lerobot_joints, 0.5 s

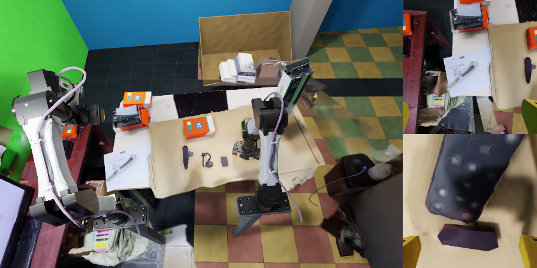R joints -1 134 51 -7 0 18, 291 -285 32, 0 1 -100, -33 -94 -1, 80. L joints 13 76 98 -84 5 11, 269 330 511, 48 3 -88, 2 -100 -2, 93. Camera -195 -36 1136, 50 -3 -86, -9 -100 -2
{"right_j1.pos": -1.4, "right_j2.pos": 133.6, "right_j3.pos": 50.8, "right_j4.pos": -7.1, "right_j5.pos": -0.3, "right_j6.pos": 17.9, "right_grip.pos": 86, "left_j1.pos": 13.5, "left_j2.pos": 76.0, "left_j3.pos": 98.5, "left_j4.pos": -84.1, "left_j5.pos": 4.9, "left_j6.pos": 11.2, "left_grip.pos": 100}

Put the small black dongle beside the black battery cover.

{"right_j1.pos": -1.3, "right_j2.pos": 136.4, "right_j3.pos": 51.9, "right_j4.pos": -6.4, "right_j5.pos": -0.3, "right_j6.pos": 18.0, "right_grip.pos": 74, "left_j1.pos": 13.5, "left_j2.pos": 76.0, "left_j3.pos": 98.5, "left_j4.pos": -84.1, "left_j5.pos": 4.9, "left_j6.pos": 11.2, "left_grip.pos": 100}
